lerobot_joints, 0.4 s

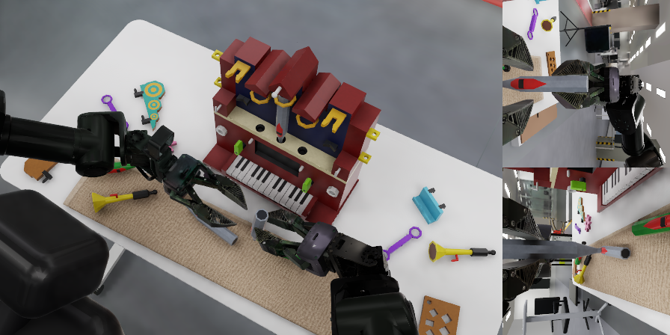R joints -16 -62 28 -109 141 -9 -57, 392 -121 198, 7 91 -42, -100 7 -1, 24. L joints -60 42 -96 -85 58 -26 -39, 394 -67 177, -6 -99 -12, -100 6 -1, 38. Camera 5 -327 1204, 42 25 -87, 51 -86 0
{"right_j1.pos": -16.4, "right_j2.pos": -62.2, "right_j3.pos": 28.4, "right_j4.pos": -109.3, "right_j5.pos": 141.1, "right_j6.pos": -8.5, "right_j7.pos": -56.5, "right_grip.pos": 25, "left_j1.pos": -59.6, "left_j2.pos": 42.2, "left_j3.pos": -95.7, "left_j4.pos": -85.0, "left_j5.pos": 57.5, "left_j6.pos": -25.6, "left_j7.pos": -39.3, "left_grip.pos": 39}

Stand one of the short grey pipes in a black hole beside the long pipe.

{"right_j1.pos": -16.4, "right_j2.pos": -62.2, "right_j3.pos": 28.4, "right_j4.pos": -109.3, "right_j5.pos": 141.1, "right_j6.pos": -8.5, "right_j7.pos": -56.5, "right_grip.pos": 13, "left_j1.pos": -59.3, "left_j2.pos": 36.6, "left_j3.pos": -95.3, "left_j4.pos": -81.0, "left_j5.pos": 58.2, "left_j6.pos": -25.4, "left_j7.pos": -40.2, "left_grip.pos": 41}
